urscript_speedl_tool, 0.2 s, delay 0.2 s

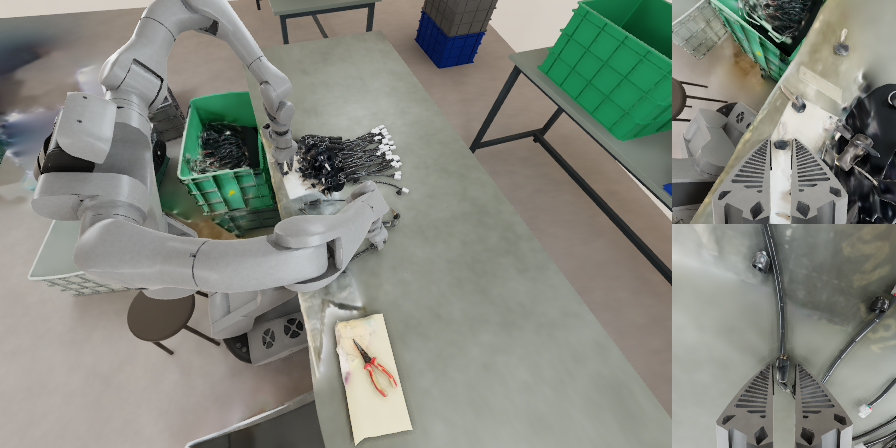R 149 928 472, 22 97 14, -52 0 85, 38. L -207 930 813, -8 99 7, 66 0 75, 36. Camera 949, 1 86 51, 100 -1 0

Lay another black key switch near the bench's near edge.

speedl(in_tool([-0.003, 0.001, 0.000, 0.00, 0.00, 0.00]), a=5) # right
rq_move(173) # right
speedl(in_tool([0.000, 0.000, 0.000, 0.00, 0.00, 0.00]), a=5) # left
rq_move(175) # left
